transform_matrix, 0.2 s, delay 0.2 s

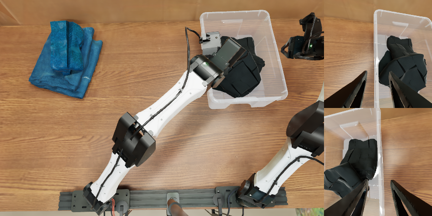R 474 -416 196, 45 15 -88, -1 -98 -18, 42. L 445 -137 191, 66 -14 -74, -1 -99 17, 42. Camera 30 35 898, 33 -1 -94, -3 -100 0
right matrix: 0.891 -0.015 0.454 0.474 -0.092 -0.984 0.150 -0.416 0.445 -0.175 -0.878 0.196; gripper: 0.042
left matrix: 0.748 -0.014 0.663 0.445 0.101 -0.986 -0.136 -0.137 0.656 0.169 -0.736 0.191; gripper: 0.042

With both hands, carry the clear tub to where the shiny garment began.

right matrix: 0.894 -0.016 0.448 0.474 -0.093 -0.984 0.151 -0.415 0.438 -0.177 -0.881 0.192
left matrix: 0.759 -0.015 0.651 0.444 0.089 -0.988 -0.127 -0.136 0.645 0.155 -0.749 0.184
